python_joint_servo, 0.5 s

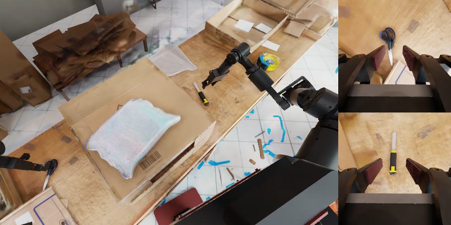R joints -80 60 108 -96 38 93 19, 595 -446 157, 32 -3 -95, -7 -100 1, 60. L joints 58 59 -92 -58 -45 87 27, 545 635 135, 11 -7 -99, -56 -83 0, 44. Camera 28 137 1110, 45 -23 -86, -46 -89 0
right.servo_j([-1.396, 1.041, 1.881, -1.674, 0.657, 1.620, 0.334])
right.gripper.move(0.060)
left.servo_j([1.007, 1.021, -1.613, -1.019, -0.787, 1.515, 0.474])
left.gripper.move(0.044)

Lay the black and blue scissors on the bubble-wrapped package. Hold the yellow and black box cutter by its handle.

right.servo_j([-1.400, 1.054, 1.880, -1.655, 0.653, 1.587, 0.335])
right.gripper.move(0.062)
left.servo_j([0.984, 1.020, -1.608, -0.964, -0.788, 1.494, 0.513])
left.gripper.move(0.046)
